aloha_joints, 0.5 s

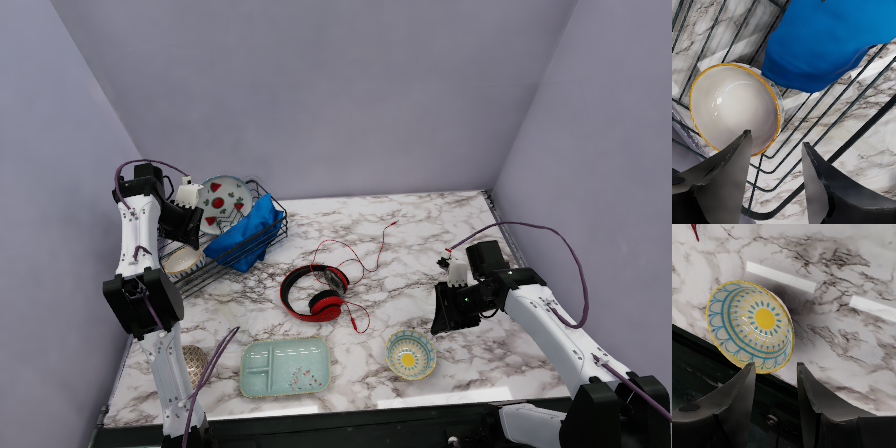R joints 3 70 52 -53 -26 -3, 218 -222 124, 26 45 -86, 23 -89 -39, 34. L joints 14 137 145 -80 18 33, 488 398 158, 36 -21 -91, -39 -92 6, 38. Camera -119 30 881, 66 -3 -75, -6 -100 -2
[0.242, 2.396, 2.539, -1.388, 0.307, 0.573, 0.43, 0.049, 1.225, 0.907, -0.920, -0.446, -0.047, 0.38]

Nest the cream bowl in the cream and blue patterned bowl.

[0.216, 2.431, 2.475, -1.381, 0.249, 0.656, 0.43, 0.049, 1.225, 0.907, -0.920, -0.446, -0.047, 0.38]
